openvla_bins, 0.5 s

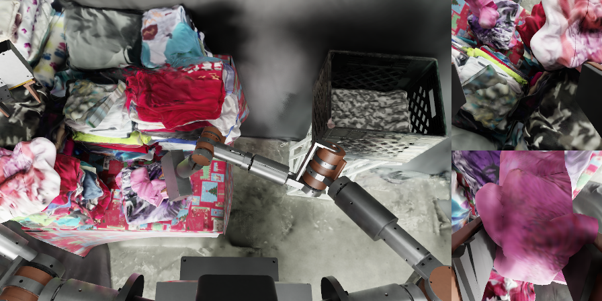R -207 113 1099, -51 33 80, 24 94 -24, 37. L -513 -119 816, 13 55 82, -87 46 -17, 71. Camera 1268, 0 -36 -93

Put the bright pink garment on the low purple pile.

128 130 132 128 128 128 0 128 128 128 128 128 128 255
